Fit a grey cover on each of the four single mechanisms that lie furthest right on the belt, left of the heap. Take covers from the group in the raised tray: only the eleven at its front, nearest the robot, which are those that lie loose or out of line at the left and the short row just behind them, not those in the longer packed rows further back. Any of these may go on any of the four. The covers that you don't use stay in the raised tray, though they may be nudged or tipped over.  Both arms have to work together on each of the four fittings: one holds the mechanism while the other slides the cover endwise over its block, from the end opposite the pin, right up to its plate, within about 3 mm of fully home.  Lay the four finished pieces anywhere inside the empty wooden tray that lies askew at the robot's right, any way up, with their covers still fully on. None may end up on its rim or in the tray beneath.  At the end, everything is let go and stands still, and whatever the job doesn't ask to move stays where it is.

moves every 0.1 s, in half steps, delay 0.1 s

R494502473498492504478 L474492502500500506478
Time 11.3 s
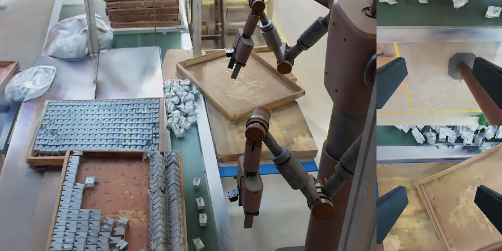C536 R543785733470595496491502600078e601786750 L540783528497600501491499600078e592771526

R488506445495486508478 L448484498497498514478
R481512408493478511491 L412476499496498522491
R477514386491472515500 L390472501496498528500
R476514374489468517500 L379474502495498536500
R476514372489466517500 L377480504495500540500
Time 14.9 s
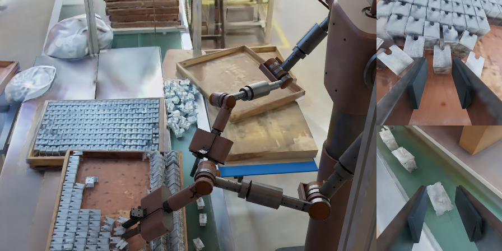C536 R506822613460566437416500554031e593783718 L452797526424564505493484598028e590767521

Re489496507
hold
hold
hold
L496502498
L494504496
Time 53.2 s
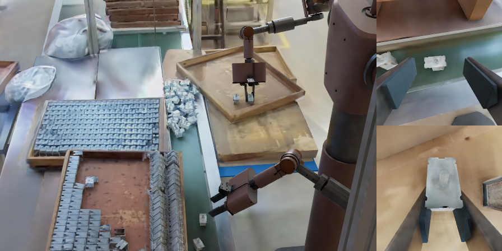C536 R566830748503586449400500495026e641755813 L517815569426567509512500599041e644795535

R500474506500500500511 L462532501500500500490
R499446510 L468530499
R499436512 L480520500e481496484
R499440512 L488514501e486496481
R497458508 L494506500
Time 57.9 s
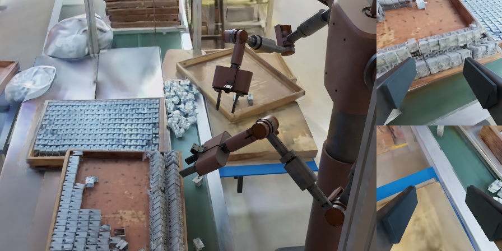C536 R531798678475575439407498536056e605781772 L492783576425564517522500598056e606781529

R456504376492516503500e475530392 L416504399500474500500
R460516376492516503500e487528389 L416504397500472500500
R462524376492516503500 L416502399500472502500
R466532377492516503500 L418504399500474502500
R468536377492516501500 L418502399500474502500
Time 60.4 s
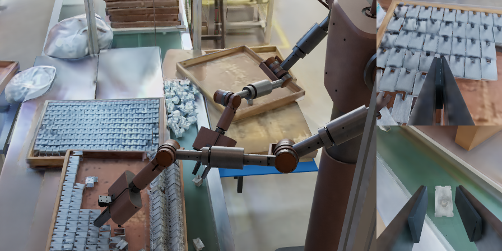C536 R508821615456567440420500559031e594784722 L433791527432573488481499598000e566735534

L504506498
Le496492496
Le496490496
hold
hold
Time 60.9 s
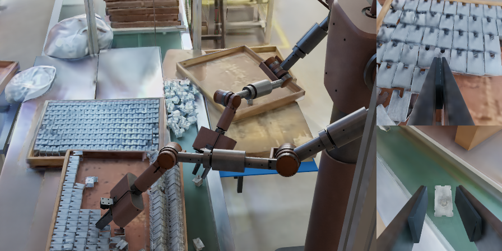C536 R508822615456567440420500559031e594784722 L434792527433573487481499598000e567737533

hold
hold
L506508504
L511518511
L510516523
L507508533
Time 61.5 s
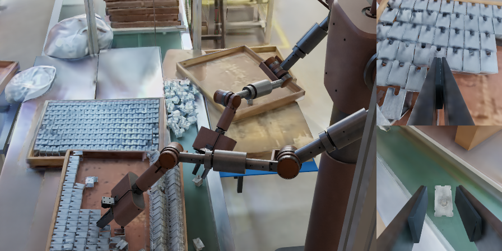C536 R508822615456567440420500560031e594784722 L435794528432573487481499598000e567739533

L505504541
L502504544
L501502542
L501502538e495492508
L502502528e496492502
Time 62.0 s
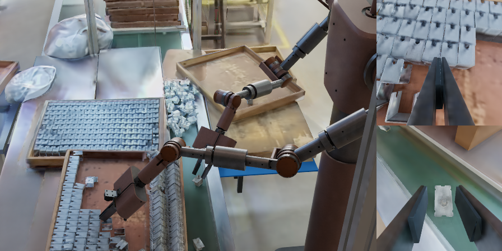C536 R508822615456567440420500560031e594784722 L435794539432572487481499598000e568741536

L501500516
L509482507498500500540
L520464502498500502540
L550468500499500510540
L581482497499500516518
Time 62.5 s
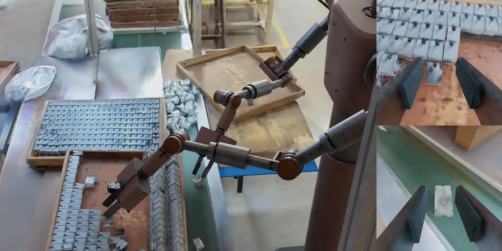C536 R508822615456567440420500560031e594784722 L440788541430571487481499598050e571746533

L571502496497500512506e565582445
L543508495497500508500e543546463
L514510495
L498510498
L496508500
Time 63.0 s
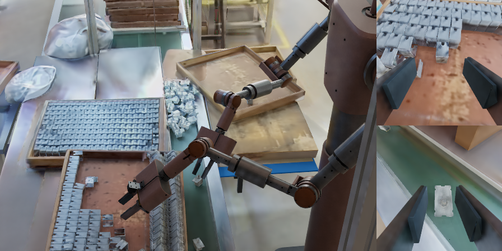C536 R508822615456567440420500560031e594784722 L450790540426566486481499598056e581759525

L498504500
hold
hold
hold
L484512503500508502478
L470524504500516502478
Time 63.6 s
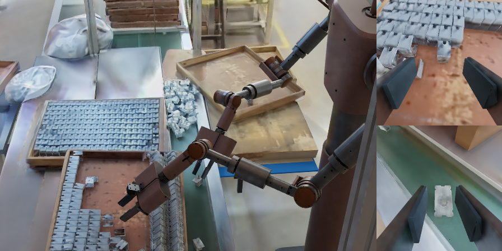C536 R508822615456567440420500560031e594784722 L448791541425565487483500599042e580759526

L468528503502512500491
L472524504
L480516504
L488510503
L494504500
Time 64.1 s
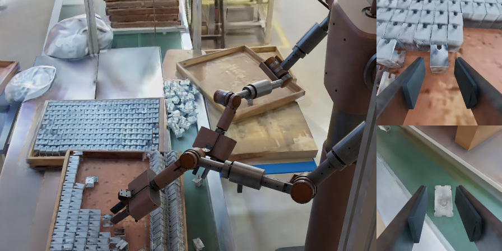C536 R508822615456567440420500560031e594784722 L442796540425565491488499599035e578756526

hold
hold
hold
R500500500500500500469 L500500500500502500479
R500500500500500500469 L500500500500502500479
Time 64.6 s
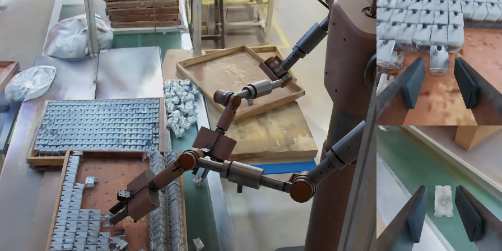C536 R508822615456567440420500560012e594784722 L442796540425565492488499599022e578755527

R500500500500500500488 L500500500500500500492
R500500500500500500495 L500502500500500500494
R500500500500500500495 L500502500500500500494
R500500500500500500495 L500500500500500500494
R502472502 L504472500498500500504
R504444504 L508446499
